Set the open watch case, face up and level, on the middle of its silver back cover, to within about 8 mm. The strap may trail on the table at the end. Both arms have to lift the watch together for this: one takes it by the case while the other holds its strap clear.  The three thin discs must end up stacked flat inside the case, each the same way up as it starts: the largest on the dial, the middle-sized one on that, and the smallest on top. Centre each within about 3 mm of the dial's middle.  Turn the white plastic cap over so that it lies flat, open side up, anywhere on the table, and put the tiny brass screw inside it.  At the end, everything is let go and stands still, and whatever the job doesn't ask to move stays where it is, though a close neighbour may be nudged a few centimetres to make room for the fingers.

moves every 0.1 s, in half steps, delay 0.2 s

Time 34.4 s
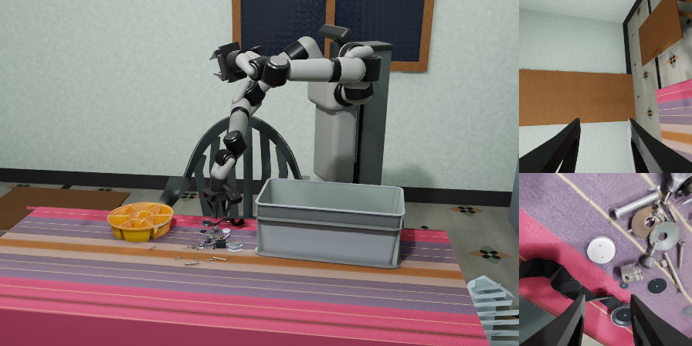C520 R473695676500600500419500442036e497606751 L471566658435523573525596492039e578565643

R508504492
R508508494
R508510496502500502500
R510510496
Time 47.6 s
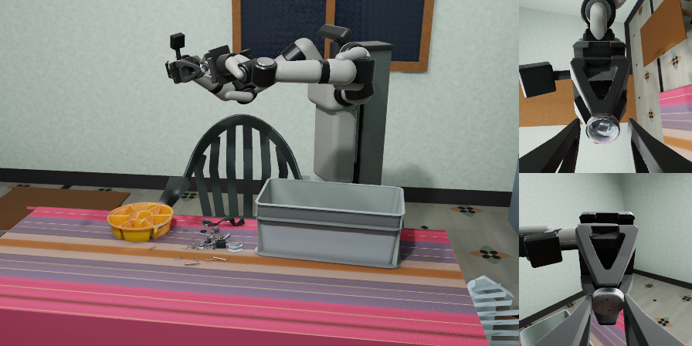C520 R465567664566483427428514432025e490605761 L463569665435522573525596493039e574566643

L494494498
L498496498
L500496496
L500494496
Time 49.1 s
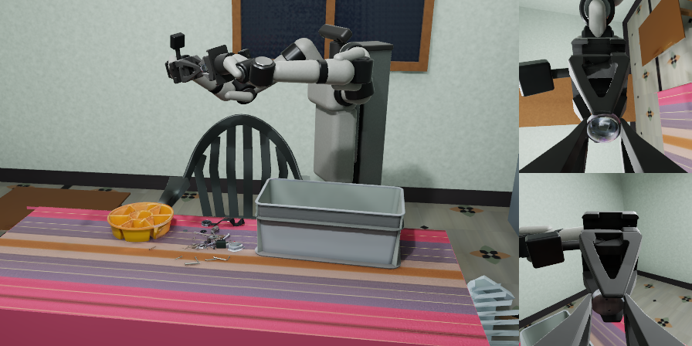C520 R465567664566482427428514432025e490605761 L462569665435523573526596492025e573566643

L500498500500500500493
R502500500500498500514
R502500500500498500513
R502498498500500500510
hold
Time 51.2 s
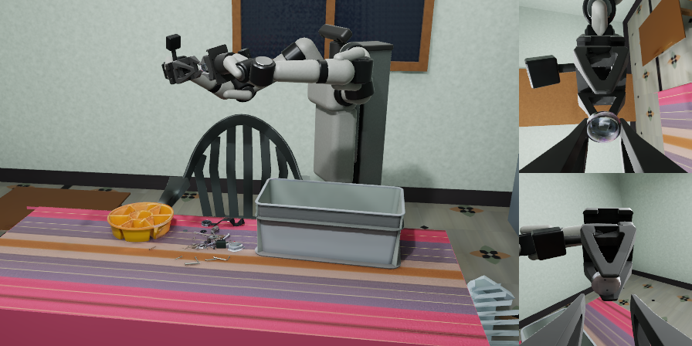C520 R461568667565482426428514433036e489604764 L462569665435523572526596493025e573566643

R494502508
R496500506
Re498486506
Re498486506
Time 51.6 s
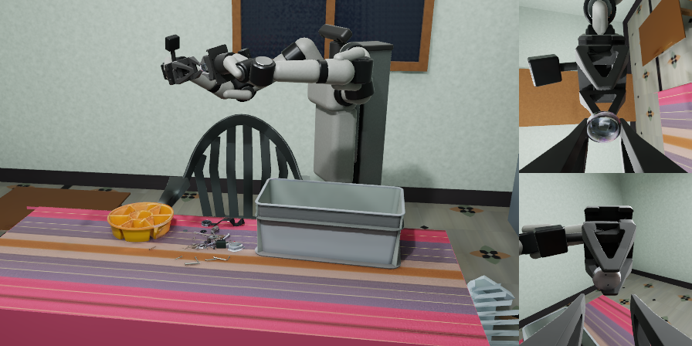C520 R460569668565482427428514432036e489603765 L462569665435523572526596493025e573566643

hold
hold
R502502498
R502502498
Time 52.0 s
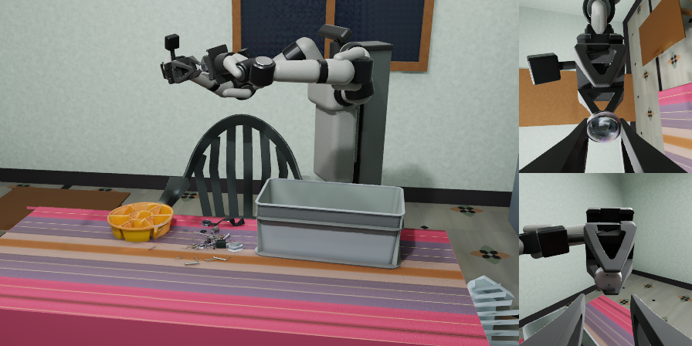C520 R460568669566482427428514432036e489602766 L462569665435523572526596493025e573566643

hold
hold
hold
hold
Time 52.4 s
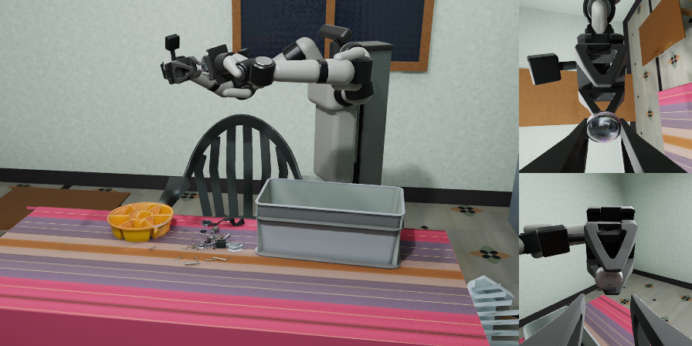C520 R460569669566482427428514432036e489601767 L462569665435523572526596493025e573566643

hold
R479494521506506508500e496482518
R444478564515520520500e492450556
R436464584517526526500e494440570
R463474553510516516500e497464544
R494488514
R506496496
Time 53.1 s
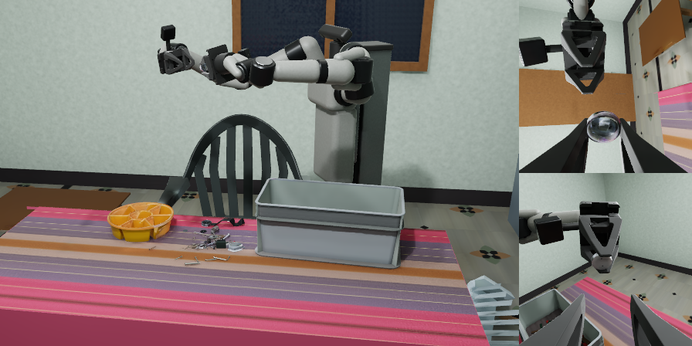C520 R451566680557497418419511443036e488594775 L462569665435523572526596493025e573566643

R504500496
R504500496
R506500496
R504500498
hold
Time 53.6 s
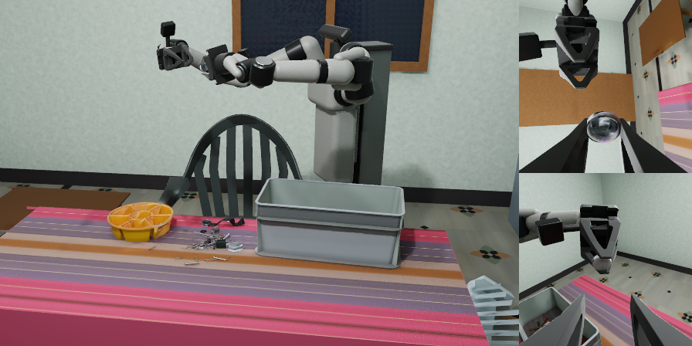C520 R450564681557497418418510443036e488593776 L462569665435523572526596493025e573566643

hold
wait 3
L494518500498500496490e494504500
L480564503494496484490e486510500
L462634509489492466490e474520499
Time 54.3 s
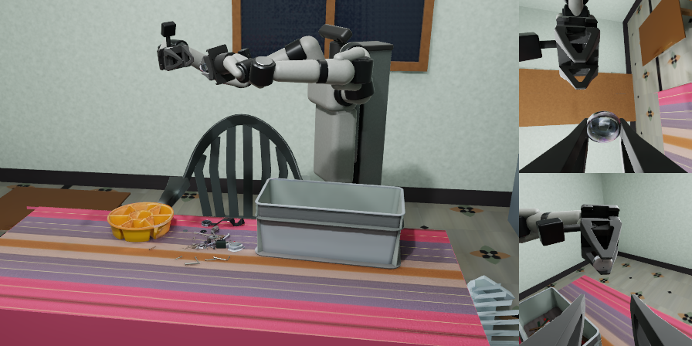C520 R451564680557497418418510443036e488593776 L462569665435523572526596493025e572566643

L460700517481490451490e462530501
L469754523474490441490e452540503
L491780524468492435490e448548505
L517784532462496435490e446552509
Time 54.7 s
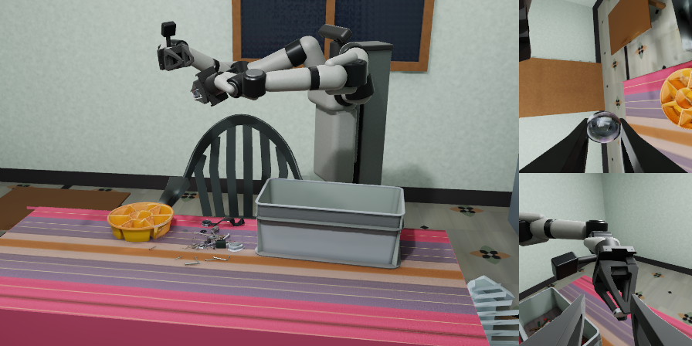C520 R451564680557497418418510443036e488593776 L455596665438546563549586485025e567569643

L543780531458498437490e446554511
L567762528454500441490e450554515
L579728520451504449490e454552517
L582688518455508459490e459550519
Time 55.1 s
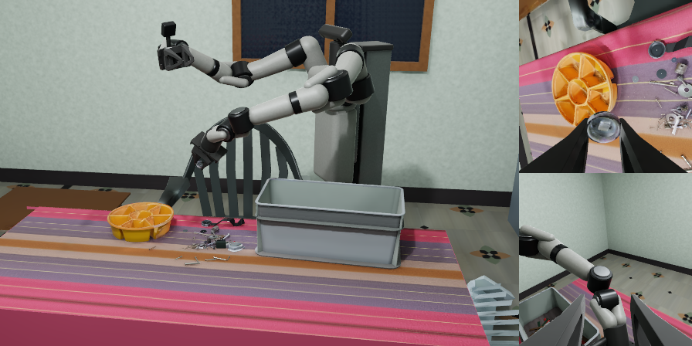C520 R451564680557497418418510443036e488593776 L459653668465585539582548469025e557579645

L574650512459508467490e463544519
L564616510467508475490e472538517
L548580511474508483490e480530513
L530546509484506490490e488518508
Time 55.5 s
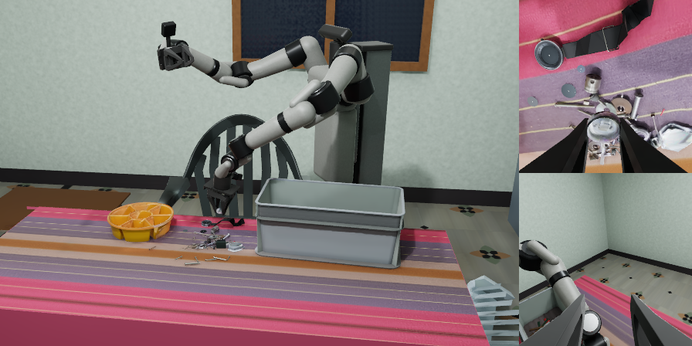C520 R451564680557497418418510443036e488593776 L474690668492599509590511458025e550588648

L514520508494504496490e494508504
L508508504
L506506502
L506506502
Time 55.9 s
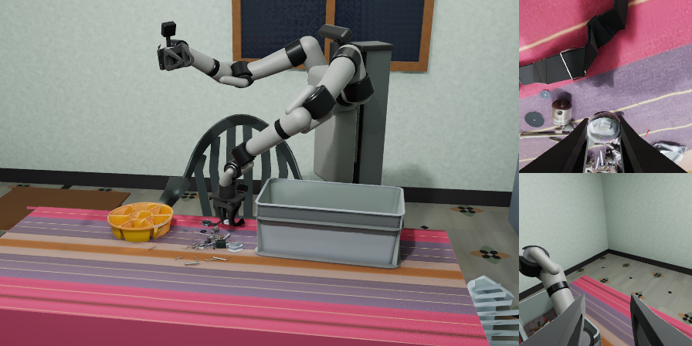C520 R451564680557497418418510443036e488593776 L479697669498600500589502455025e547591650

L506506502
L506506502
L504504502
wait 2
L502508502
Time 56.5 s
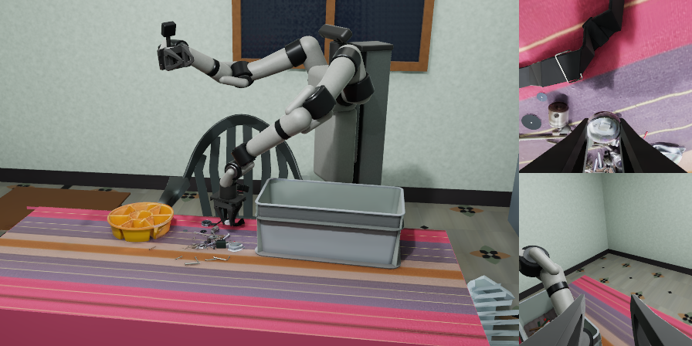C520 R451564680557497418418510443036e488593776 L479698669498600500589501455025e547591650

L502512502
L502516502
L502514504
L500512502
L498512498
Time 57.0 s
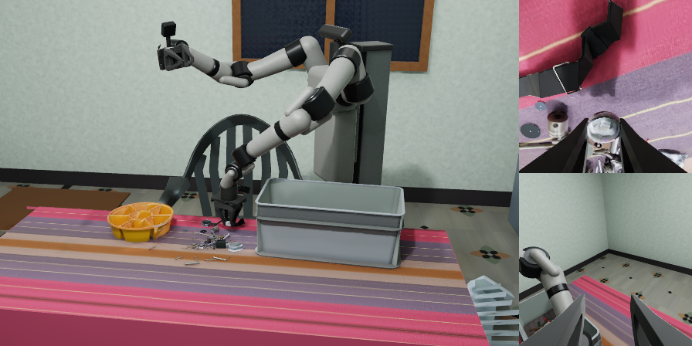C520 R451564680557497418418510443036e488593776 L480700671499600500589501454025e547592650

L498512498
L498512500
L498510500
L498510498
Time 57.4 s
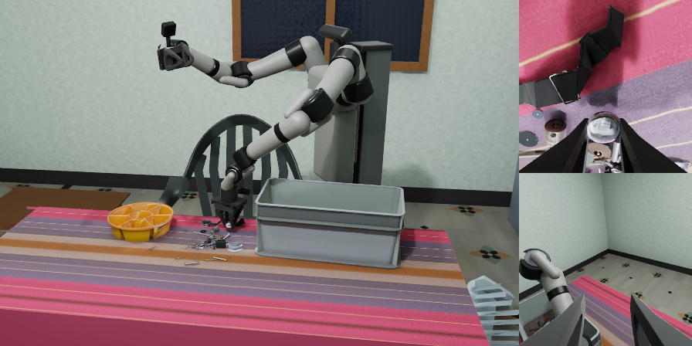C520 R451564680557497418418510443036e488593776 L480702671499600500588501453025e546593650

L498508496
L498508496
L498510498
L498510498
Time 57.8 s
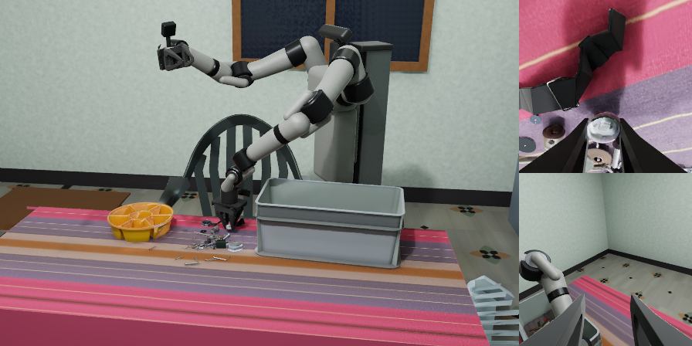C520 R451564680557497418418510443036e488593776 L480703672499600500589501453025e546594651

L498510498
L496510498
L496508498
L496504498
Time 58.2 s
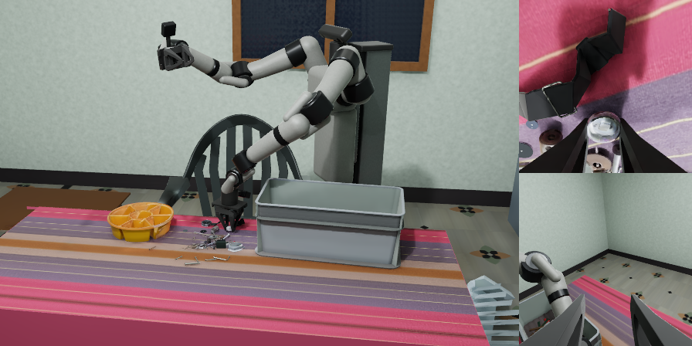C520 R451564680557497418418510443036e488593776 L480705672499600500588501453025e546595651

L496502496
L496500496
L496500496
hold
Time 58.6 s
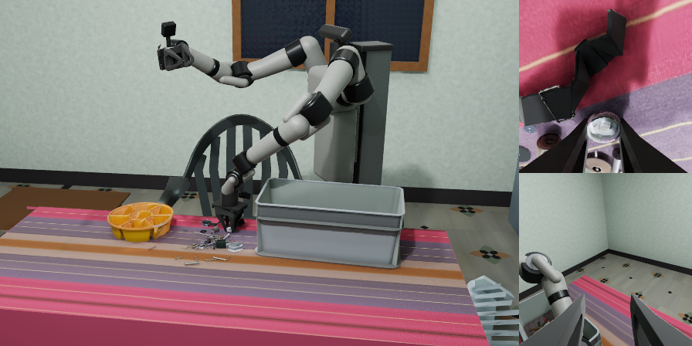C520 R451564680557497418418510443036e488593776 L480705672499600500589501453025e545596651

hold
hold
hold
L500500500500500500514
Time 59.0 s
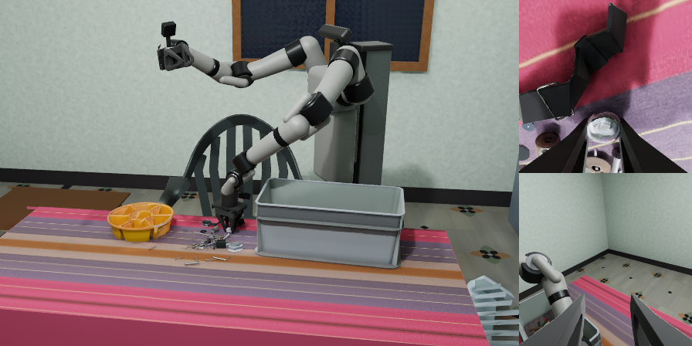C520 R451564680557497418418510443036e488593776 L480705671499600500589501454025e545596651

L500500500500500500511
L500500500500500500507
hold
hold
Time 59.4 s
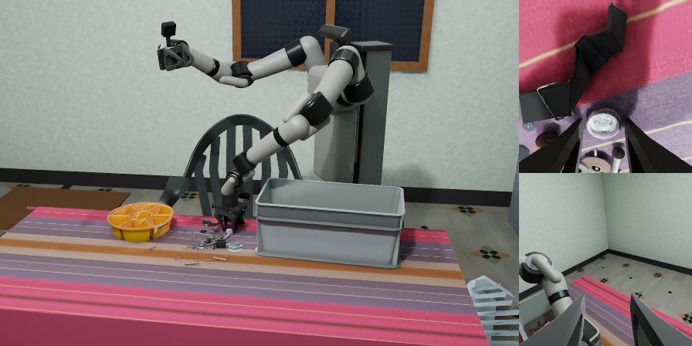C520 R451564680557497418418510443036e488593776 L480705671499600500589501454034e545596651

hold
L500488500
L500476500
L500468500
L498468502
L504470496500498498495
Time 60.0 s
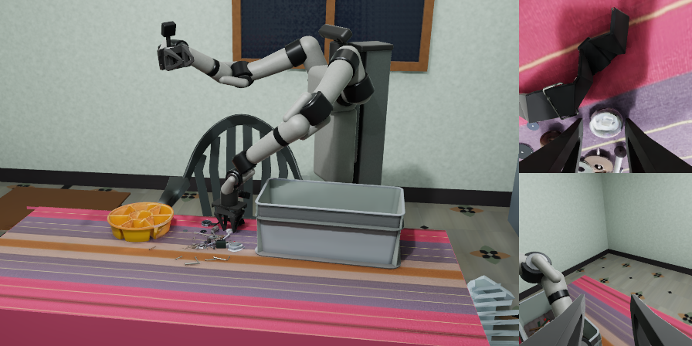C520 R451564680557497418418510443036e488593776 L480704672498600500588502453034e546595651

L506470496500498496495
L506466496
L504478498
L504490500
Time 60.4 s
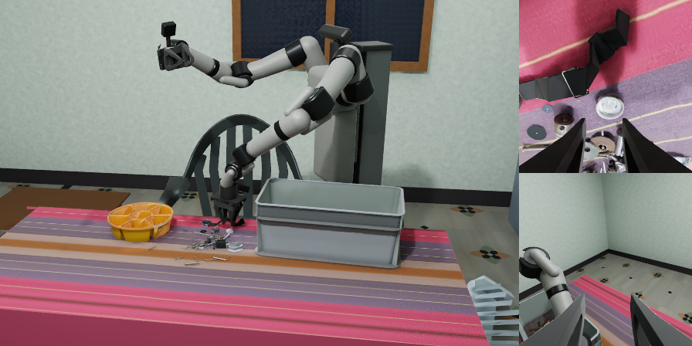C520 R451564680557497418418510443036e488593776 L479698672498600501589502454030e547592650

L508498500
L508498500
L508498500
L508500502
L506500500
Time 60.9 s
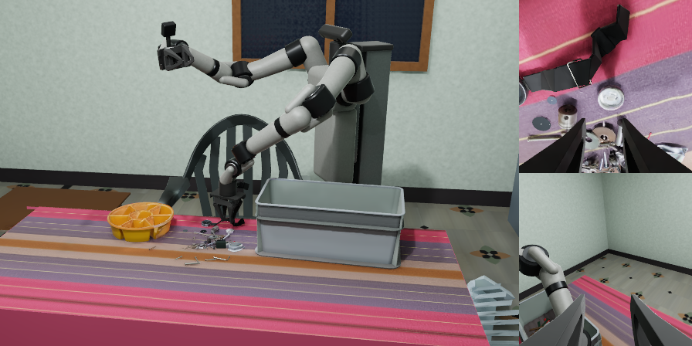C520 R451564680557497418418510443036e488593776 L479696672498600500589502454030e547590650

hold
hold
hold
hold
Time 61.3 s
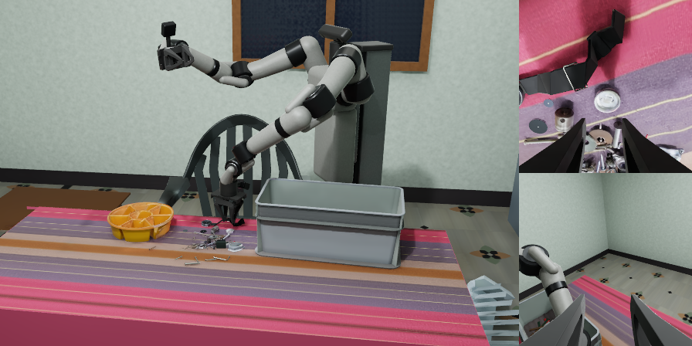C520 R451564680557497418418510443036e488593776 L480696672499600501589501454030e547590650

hold
L490498498500498502500e498502500
L462494491496492506500e490512504
L429492480494480510500e480528507
L399486465492470514500e474540513
L401494463494462510500e468552517
L413502458498454508500e467560521
L431510454502448504500e471562523
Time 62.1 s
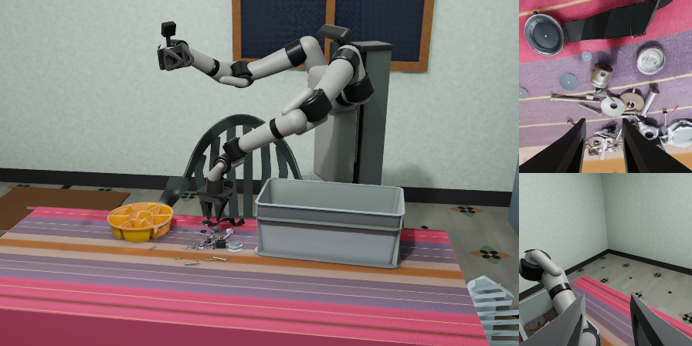C520 R451564680557497418418510443036e488593776 L465692666492600495595506469030e544595651

L457522453506444496500e473560525
L481536459510446492500e477556525
L501542470512454490500e483550522
L510540482510464490500e490540518
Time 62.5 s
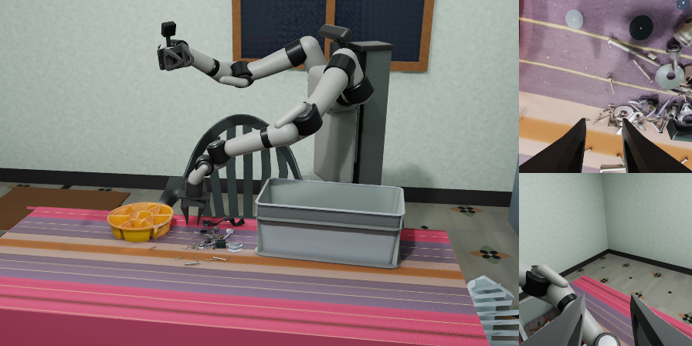C520 R451564680557497418418510443036e488593776 L451692655493600495599508508030e539605655

L510530490506478492500e494526512
L504516498502492496500e496512508
L500506502
hold
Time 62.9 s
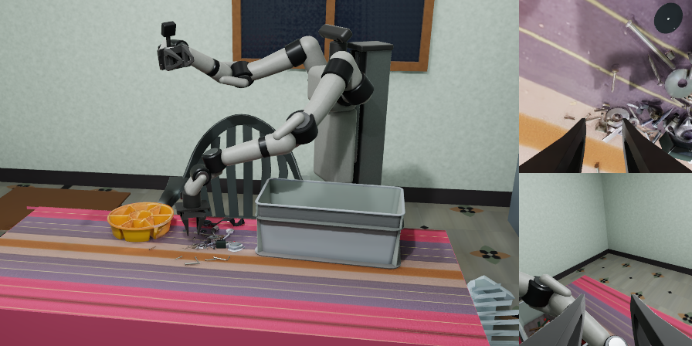C520 R451564680557497418418510443036e488593776 L452698651499600500596501529030e536612658

L500502496
hold
hold
hold
hold
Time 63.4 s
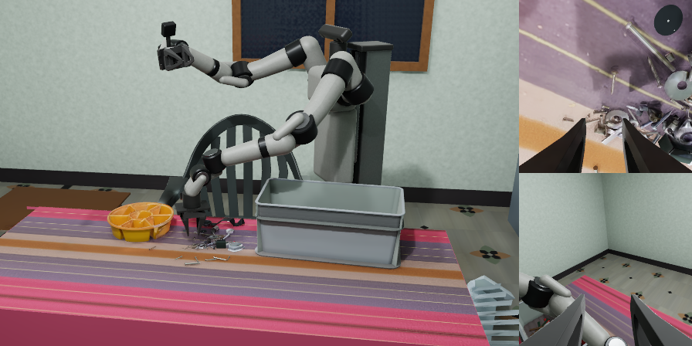C520 R451564680557497418418510443036e488593776 L452698651499600500596501529030e536612658

hold
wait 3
L500506502500496500485
L498510502500494500485
L498512506500496502493
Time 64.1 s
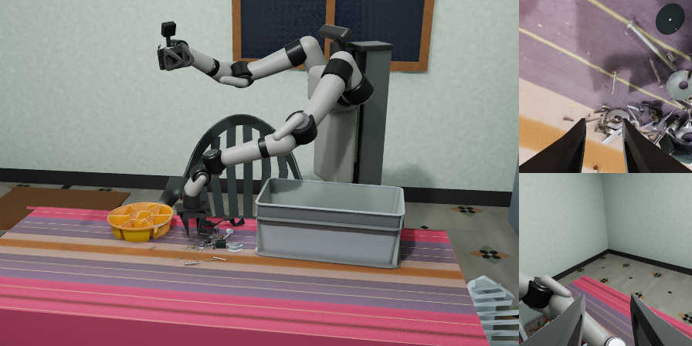C520 R451564680557497418418510443036e488593776 L452698651499600500595501530026e536612659

L496508504500496502500
L496508504
L494506506500498502500
L494508502500496502500
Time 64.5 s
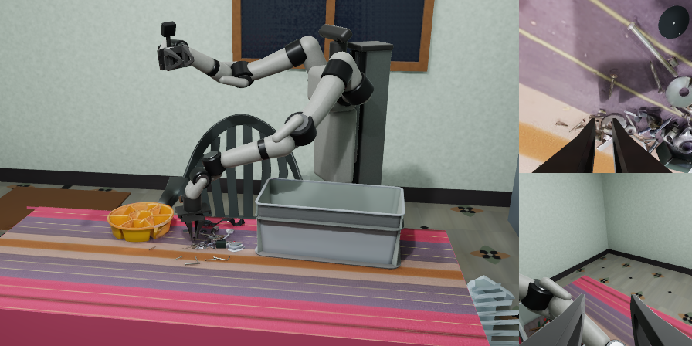C520 R451564680557497418418510443036e488593776 L453700651500600500594500534014e535613660

L494508500
L494508500
L494508502500498504500
L496508502
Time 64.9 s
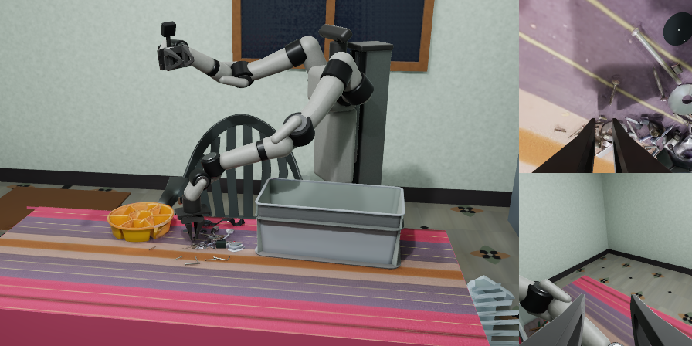C520 R451564680557497418418510443036e488593776 L452702652501600500593499536014e535614661

L496508502
L494508502
L494504500
L496500502
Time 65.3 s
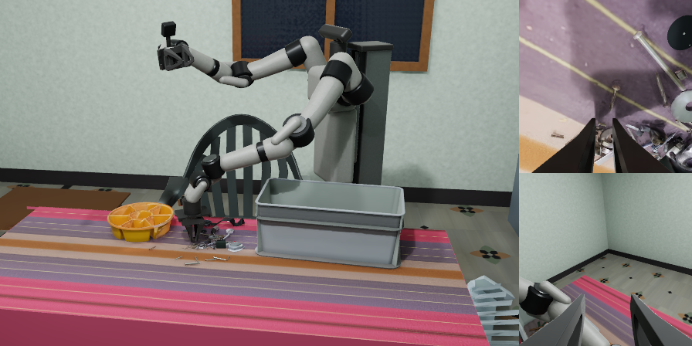C520 R451564680557497418418510443036e488593776 L452704652500600500593500537014e534615662

L494498502
L496500500
L496500500
hold
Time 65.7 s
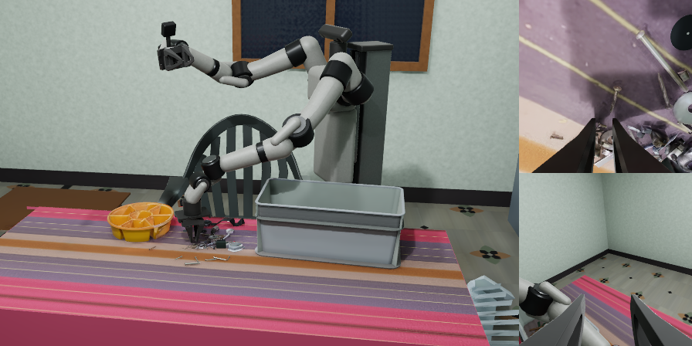C520 R451564680557497418418510443036e488593776 L452704652500600500593500537014e534615662

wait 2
L500502500
L500506500
L500510500
L502510500
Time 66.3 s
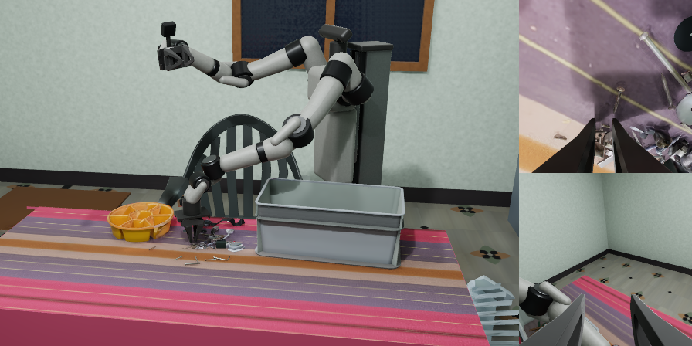C520 R451564680557497418418510443036e488593776 L452704652499600500593501537014e534616662

L500508500
hold
hold
hold
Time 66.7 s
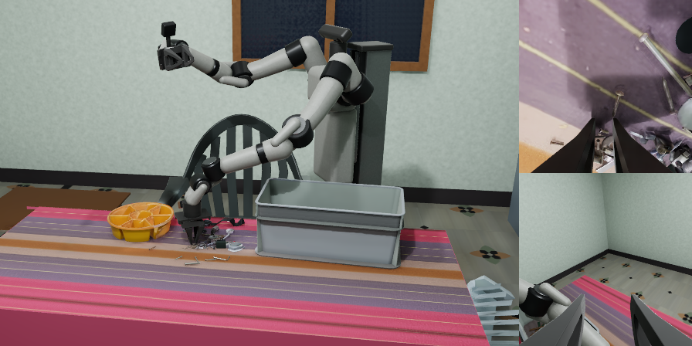C520 R451564680557497418418510443036e488593776 L452706652499600500593501537015e534616663

hold
L500502500498500500495
L500502500498500500495
L500502500500500500495
L500500500500500500495
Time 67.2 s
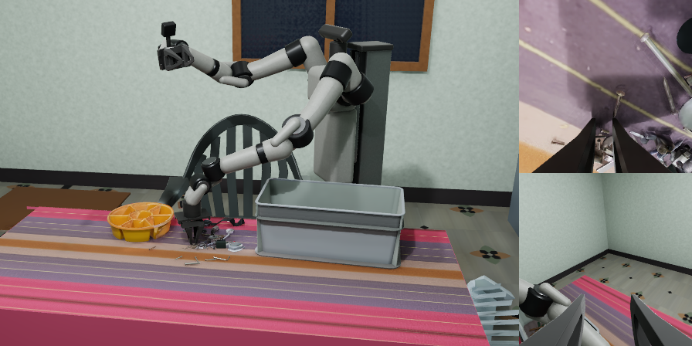C520 R451564680557497418418510443036e488593776 L452706652499600500593501537012e534616663

L500502500500500500495
L500502500498500500495
L500502500498500500495
L500502500500500500495
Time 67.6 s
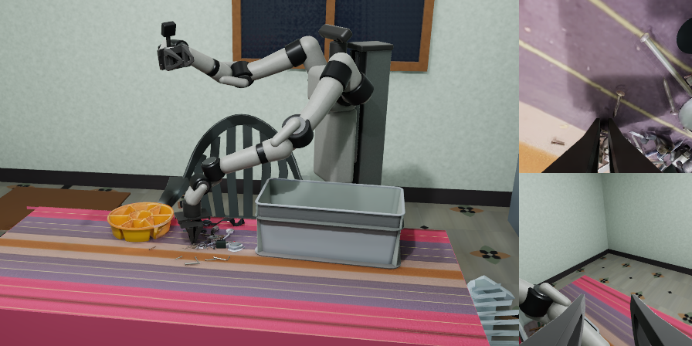C520 R451564680557497418418510443036e488593776 L452706652499600500593501536006e534616663

L500502500500500500507
hold
hold
hold
L502490500
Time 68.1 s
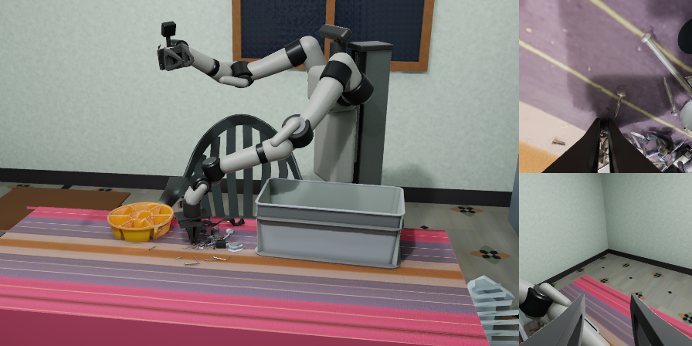C520 R451564680557497418418510443036e488593776 L452706652499600500593501536006e534616663

L502478500
L500472500
L502472496
L504464492
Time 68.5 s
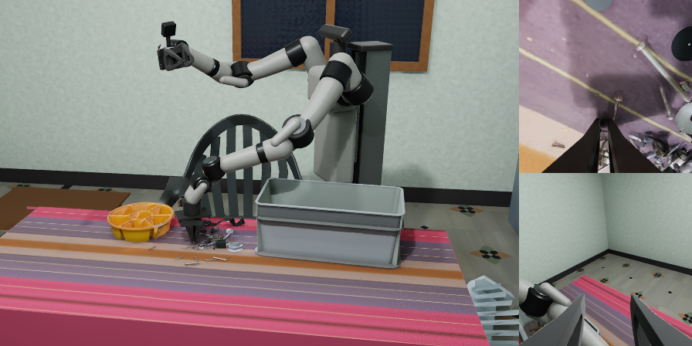C520 R451564680557497418418510443036e488593776 L451705653498600500593501536006e534616662

L502462496
L502472496
L504486496
L506496500
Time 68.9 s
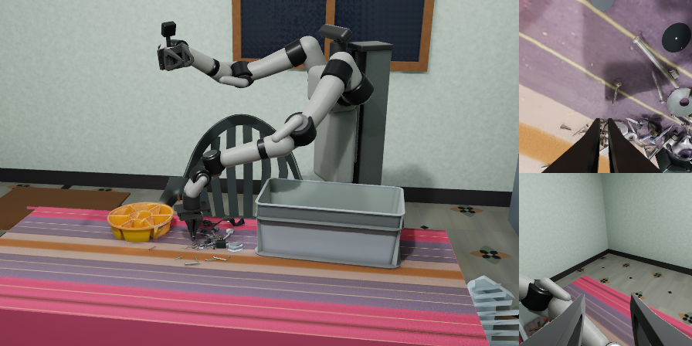C520 R451564680557497418418510443036e488593776 L451699653498600500593502536006e536614660

L506496500
L506496500
L504496502
L502496500
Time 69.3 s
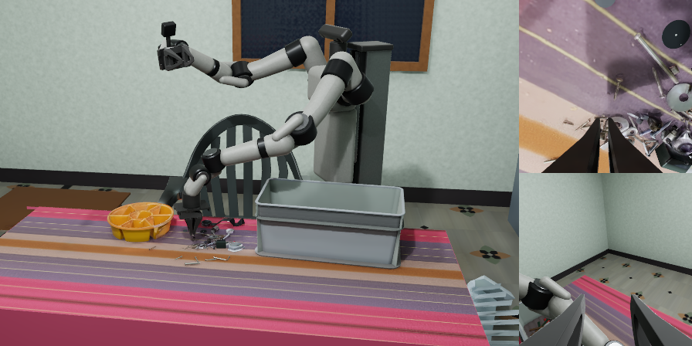C520 R451564680557497418418510443036e488593776 L451698652498600500593502536006e536613659

hold
hold
hold
hold
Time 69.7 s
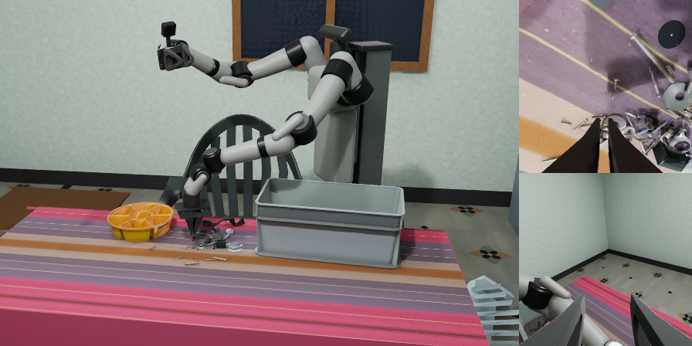C520 R451564680557497418418510443036e488593776 L452698652499600500593501536006e536613659

hold
L502500502e502502498
L508502504e508506492
L518506510498500500496e518512484
L529508519496500500500e529516479
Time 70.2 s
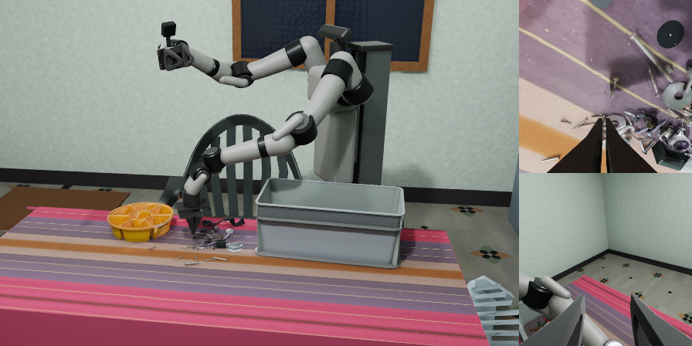C520 R451564680557497418418510443036e488593776 L452697653498600500593501536003e536613658

L500500500500500500500
L500500500
L502498496
L498498508498502502507
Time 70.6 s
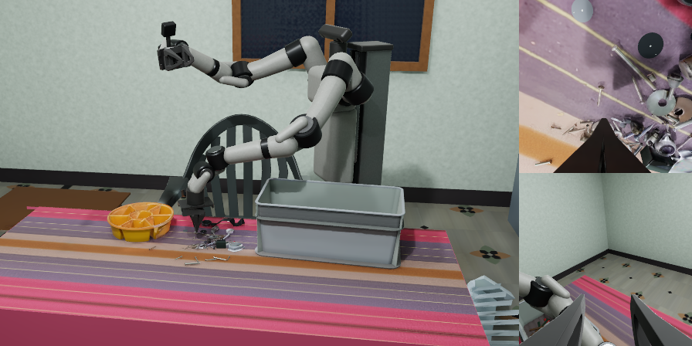C520 R451564680557497418418510443036e488593776 L454697655499600500593501536000e539614656

hold
hold
hold
hold
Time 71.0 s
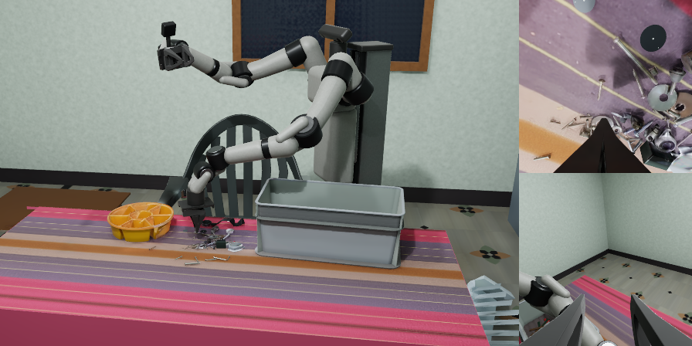C520 R451564680557497418418510443036e488593776 L455697654499600499593501537000e539614656

L500500500500500502540
L500500500500500500540
L498500502500500500528
L500500500500500500508
hold
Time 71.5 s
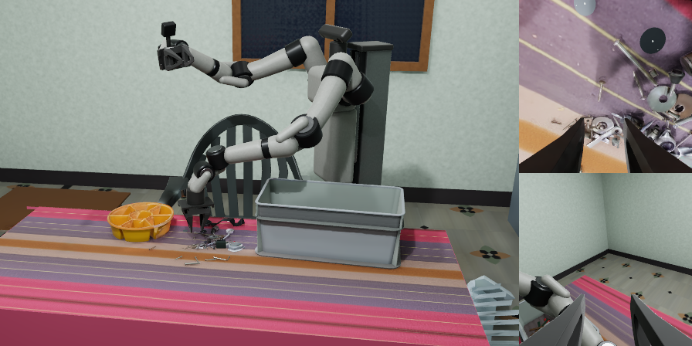C520 R451564680557497418418510443036e488593776 L454697655498600499593502537035e539614656

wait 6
L500504496500510500500
L500506492500520500500
L502506486500528500495
L505506476498528500495
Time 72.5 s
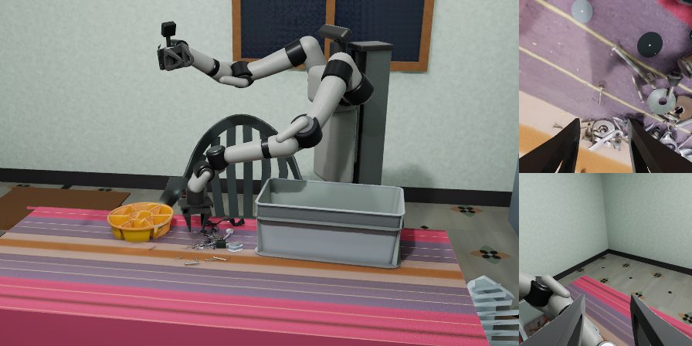C520 R451564680557497418418510443036e488593776 L454697656498600501595502531039e540614656

L505506476498518500500
L503504480498518500500
L498502484498522500500
L498502482498520500500
